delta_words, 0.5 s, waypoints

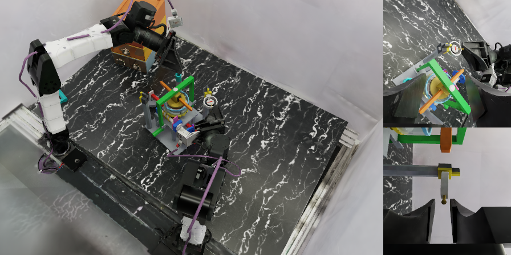R 82 911 630, -25 0 97, -1 -100 0, 26. L -33 814 747, 89 41 -20, 5 -52 -85, 68. Camera 1105, 1 85 53, 100 -1 0

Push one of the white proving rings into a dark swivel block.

R right 17 near 22 tipnear 5 cw 4 tipleft 5 close 1 L right 10 down 58 away 97 tipaway 12 ccw 14 tipleft 4 open 1
